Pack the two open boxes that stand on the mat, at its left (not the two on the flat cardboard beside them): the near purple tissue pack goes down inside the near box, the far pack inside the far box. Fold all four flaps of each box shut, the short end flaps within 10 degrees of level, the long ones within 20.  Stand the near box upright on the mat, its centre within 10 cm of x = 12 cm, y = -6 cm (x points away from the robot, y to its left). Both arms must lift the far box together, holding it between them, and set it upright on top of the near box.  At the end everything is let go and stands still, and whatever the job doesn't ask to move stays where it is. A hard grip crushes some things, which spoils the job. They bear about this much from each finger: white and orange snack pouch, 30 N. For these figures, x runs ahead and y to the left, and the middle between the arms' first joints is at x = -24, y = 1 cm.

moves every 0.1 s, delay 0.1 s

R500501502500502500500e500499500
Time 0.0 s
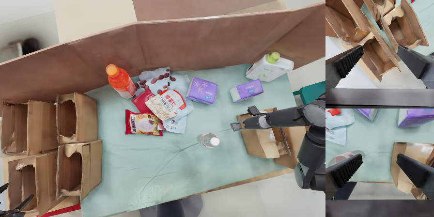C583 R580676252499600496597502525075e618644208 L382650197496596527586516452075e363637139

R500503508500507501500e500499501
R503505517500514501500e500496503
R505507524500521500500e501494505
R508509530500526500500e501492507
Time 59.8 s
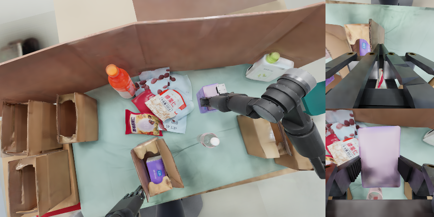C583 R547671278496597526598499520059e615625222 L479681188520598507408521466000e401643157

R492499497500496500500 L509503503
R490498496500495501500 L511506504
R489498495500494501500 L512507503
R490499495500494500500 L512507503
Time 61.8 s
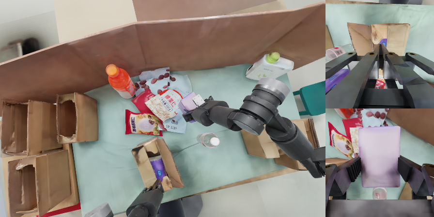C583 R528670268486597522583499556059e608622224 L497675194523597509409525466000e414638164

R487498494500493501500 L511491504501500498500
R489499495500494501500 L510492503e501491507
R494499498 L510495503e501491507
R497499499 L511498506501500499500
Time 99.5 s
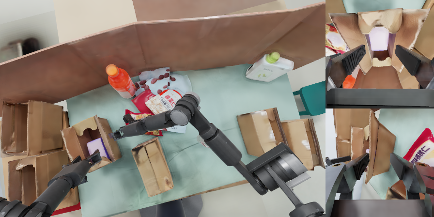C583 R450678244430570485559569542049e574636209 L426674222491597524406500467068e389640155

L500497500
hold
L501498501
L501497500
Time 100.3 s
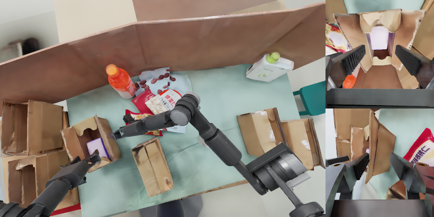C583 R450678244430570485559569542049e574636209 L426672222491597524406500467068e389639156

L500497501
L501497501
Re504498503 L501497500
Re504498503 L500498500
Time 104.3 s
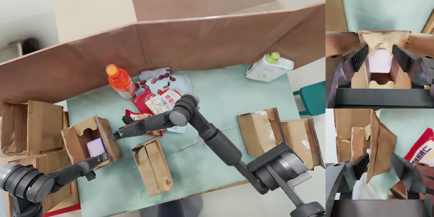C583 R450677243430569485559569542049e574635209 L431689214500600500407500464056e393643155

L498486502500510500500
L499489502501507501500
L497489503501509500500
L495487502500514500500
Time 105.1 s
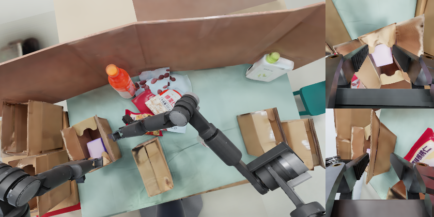C583 R450677243430569485559569542049e574635209 L427681215500600500400500500056e389636158

L487492504500516500500
L491495502500509501500
L491495503500509501500
L490493503500516500500
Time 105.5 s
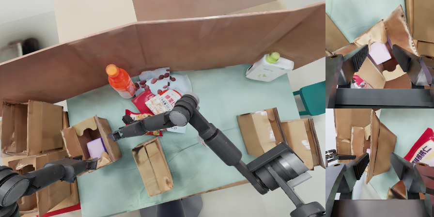C583 R450677243430569485559569542049e574635209 L424678216500600500402500520056e384633159

L492495503501509500500
L491495503500509500500
L489494503500516500500
L491495503500509500500
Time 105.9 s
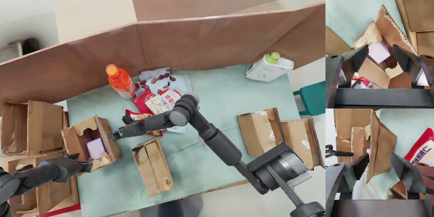C583 R450677243430569485559569542049e574635209 L420676218501600500409501540056e381630160

R500500499500500500495 L491495502500509500500
R500500499500500500495 L489494502500516500500
R500500500500500500494 L492496502500509501500
R500501500500500500494 L491497502500507501500
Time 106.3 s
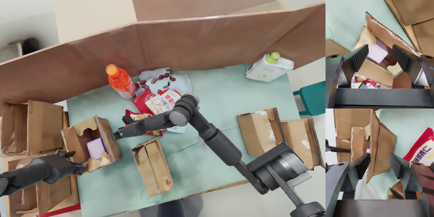C583 R450678243430570485559569542044e574635209 L416674218500600500416500554056e377627160

R500500500500500500495 L488496501500512500500
R500500500500500500494 L487496501501511500500
R500500500500500500494 L486497501501511500500
R500500500500500500495 L485498500500512500500
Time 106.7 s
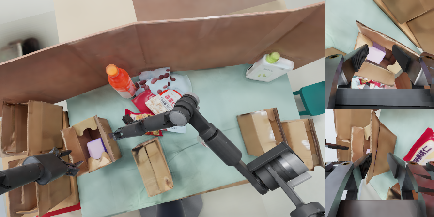C583 R450677243430569485559569542034e574635209 L412673219500600500427500569056e373625159

R500500500500500500494 L485498500500511500500
R500500500500500500494 L485499500500511500500
R500500500500500500494 L485500499500512501500
R500500500500500500494 L486499499500511501500
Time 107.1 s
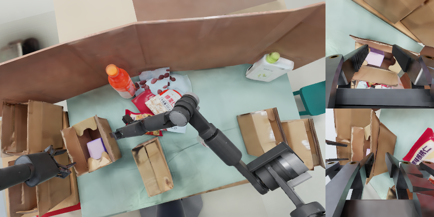C583 R450677243430569485559569542027e574635209 L406672219500600500442500581056e369623157

R500500500500500500494 L486500499500512500500
R500500500500500500494 L486502498500515500500
R500500500500500500494 L489502498500511500500
R499505496498500500494e501498502 L493504500500504500500
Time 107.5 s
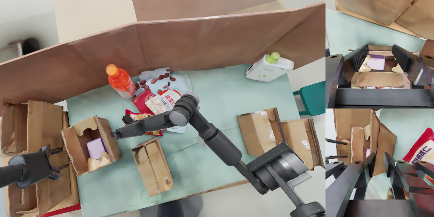C583 R450677243430569485559569542018e574635209 L401673218500600500458500591056e365622155

R497509493496500499494e497497501 L496506500
R497511492496500497495 L497506499500501500500
R495509490496500498495 L497506500
R496504494498500500495 L498504500
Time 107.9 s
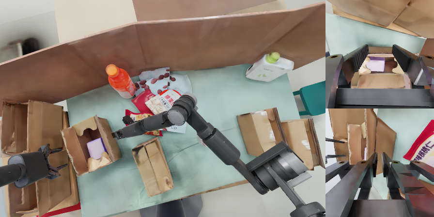C583 R449681241431570482561570538008e573635209 L400675219500600501460500592056e364623154

R494502496499500500495 L500508499
R490502495 L500512500
R488501493 L500514499
R490501494 L501513499
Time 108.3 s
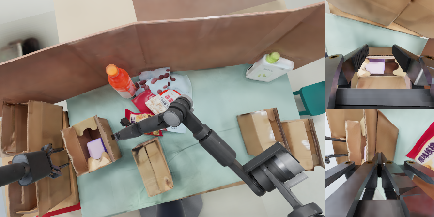C583 R446683238431570481561570537000e570634208 L400679219500600501460499592056e364624153

R491500495 L506508502
R491498495 L511503504
R491498495 L513501505
R491499495 L513501506
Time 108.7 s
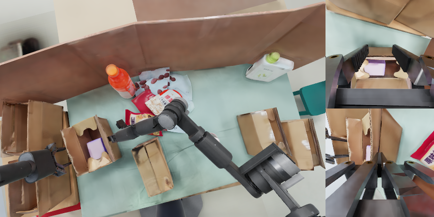C583 R442683237431570481561570537000e568633208 L402681219500600500460500592056e366625154

R491498496 L513501506
R490498496e496494503 L514502506
R490498495e497494503 L514502506
R492499496 L513501505
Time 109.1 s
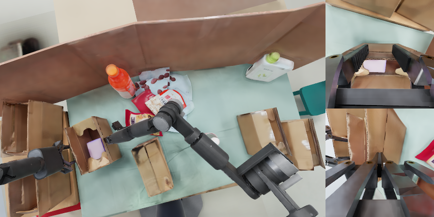C583 R439682235431570481561570537000e565632208 L408682222500600500460500592056e370626157

R495499497 L508500503
R492499496 L508502503
R488499495 L511504505
R486498493 L513504505
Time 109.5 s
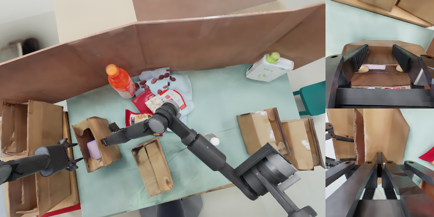C583 R435682234431570481561570537000e563630207 L412683223500600500460500592056e373626159

R491498495 L508502503
R492503495 L507505503
R490508496 L508508504
R489508494e494495499 L509510503
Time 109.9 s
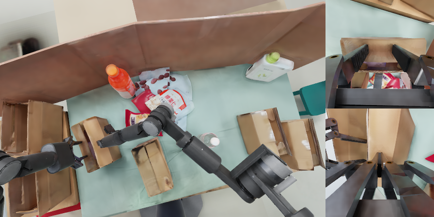C583 R431684232431570481561570537000e559628206 L415685226500600501460500592056e376626160

R489508494e494494500 L509510503
R493507496 L507508502
R497502497 L504504501
L501501500
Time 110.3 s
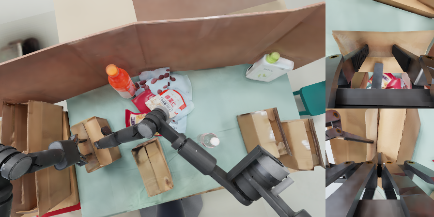C583 R428685231431570481561570537000e557627206 L418688227500600501460500592056e378627161

R503495501500500500505 L496496498
R506490503501500500505 L493492497
R507489503501500500505 L491490497
R507492503500500500505 L492492497
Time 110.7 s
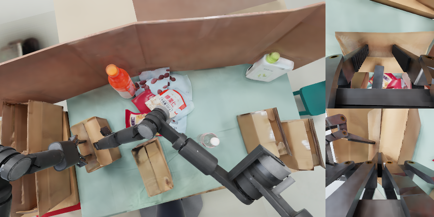C583 R430682231431570481561570537000e559627207 L416686225500600500460500592056e376627160

R506496503500500500534 L491497497501501499500
R506498504500500500534 L488500496501501497500
R507498503500500500524 L486501494501500497500
R507498503500500500506 L485502494501499497500
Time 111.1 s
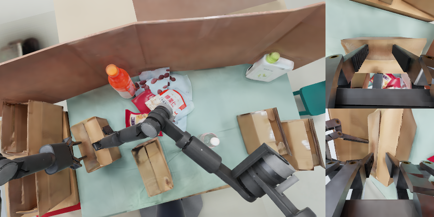C583 R432681232431570482561570537033e561628208 L412685224503600502461500592056e372627157

R506499503e509498507 L487502495501499497500
R506500503e508497507 L488502495501500497500
R505501503 L492501496
R502503502500500500509 L495504498501499499500
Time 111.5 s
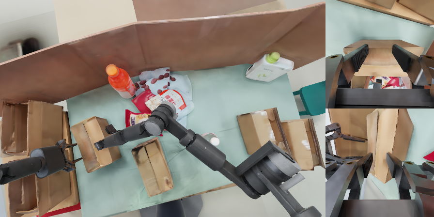C583 R434681233431570481561570537033e564627210 L408685222507600503461500592056e368629153

R501505501500500500509 L496507499
R501505500500500500507 L496508497500500498500
R500506499500500500515 L498507498
R499507499500500500514 L499507499
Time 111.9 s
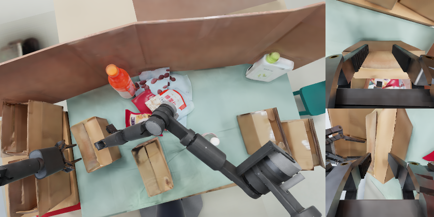C583 R435683233431570481561570538048e564628210 L407688222510599504461500592056e366630150

R498507499500500500510 L500506500501500499500
R498506498 L500506500
R499505498 L499506499
R499504499 L500505499
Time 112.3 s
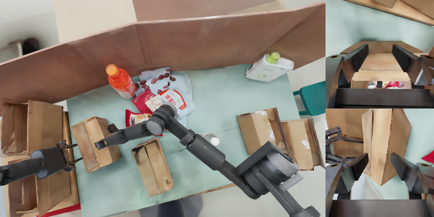C583 R435685233431570481561570537052e564628209 L407690222511599505461500592056e366631149

R498504499 L500504500
R498503498 L500504500
R499503498e501497503 L500503500500500499500
R499503499e501496503 L500503500
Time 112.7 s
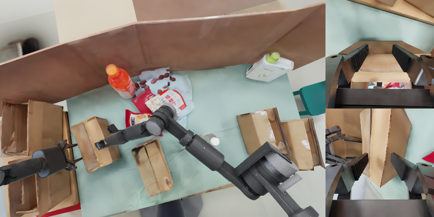C583 R434687232431570481561570537052e563629209 L407692222511599505461500592056e366632148

R501503500 L500503500
R499502500 L500503499
R499502500 L500503499
R499502500 L500502500
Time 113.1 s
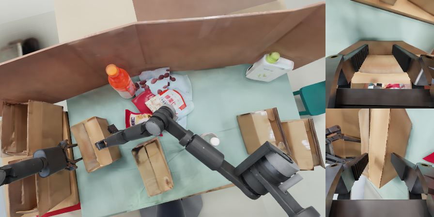C583 R434688233431570481561570537052e563628209 L408693222512599505461500592056e366633148

R499502499 L500502500501500499500
R499502498 L500503500
R499503499 L499503499
R499503499 L500502500
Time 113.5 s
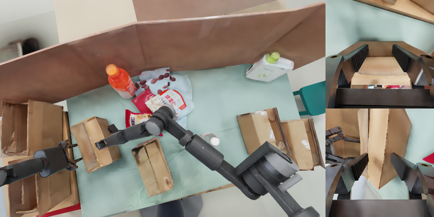C583 R434689233431570481561570538052e563628209 L407694222512599506461499592056e366633147

R499502499 L500503500
R499502499 L500503500
R499501499
hold
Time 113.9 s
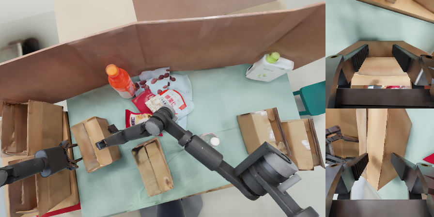C583 R433690233431570481561570537052e562628208 L407695222512599506461499592056e366634147

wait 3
R496500498 L502500500
R492500495 L504500500
R491500494 L505500501
R492500495 L505500501500499499500
